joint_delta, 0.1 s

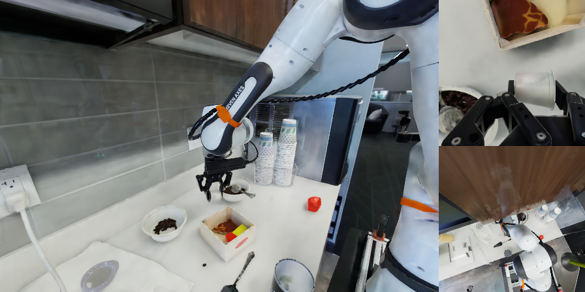R joints 10 15 -2 -129 3 145 28, 542 73 95, 1 2 -100, 40 92 2, 49. Camera 108 477 485, 67 -68 -30, -71 -70 -2

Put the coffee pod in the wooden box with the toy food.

R514417518433473475483460
